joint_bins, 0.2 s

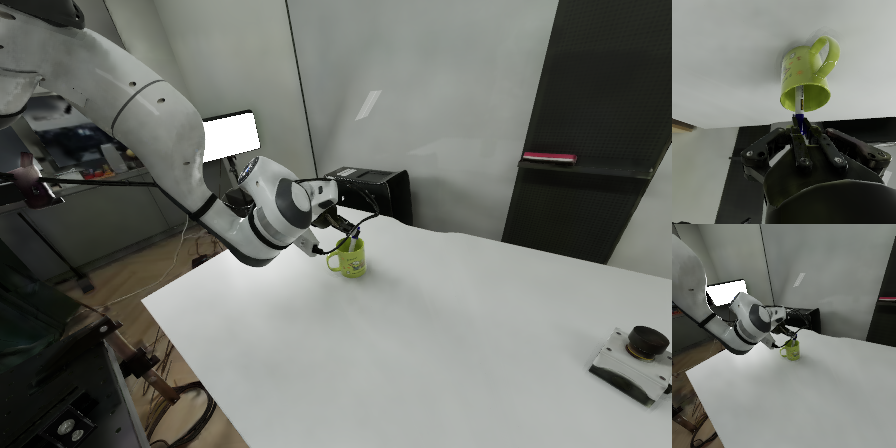R joints 49 75 -37 -103 3 199 57, 703 127 135, 65 -18 -74, 24 97 -2, 15. Camera 238 -251 508, 63 60 -49, 62 -77 -14

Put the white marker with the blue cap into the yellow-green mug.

128 130 128 129 129 129 128 0
